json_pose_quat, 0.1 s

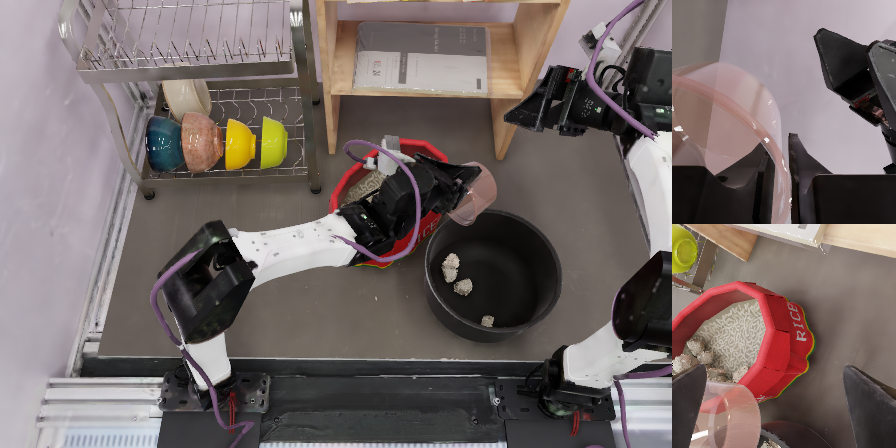R 421 -245 276, 66 61 -43, 36 -77 -53, 85. L 327 -150 241, 77 -60 -22, 15 -17 97, 6. Camera -160 36 950, 48 5 -88, 3 -100 -4
{"right": {"position": [0.421, -0.245, 0.276], "rotation": [0.339, -0.844, -0.050, -0.412], "gripper": 0.085}, "left": {"position": [0.327, -0.150, 0.241], "rotation": [0.554, 0.709, 0.329, 0.286], "gripper": 0.006}}

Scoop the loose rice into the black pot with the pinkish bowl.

{"right": {"position": [0.420, -0.245, 0.276]}, "left": {"position": [0.364, -0.110, 0.262], "rotation": [0.496, 0.671, 0.423, 0.355], "gripper": 0.000}}
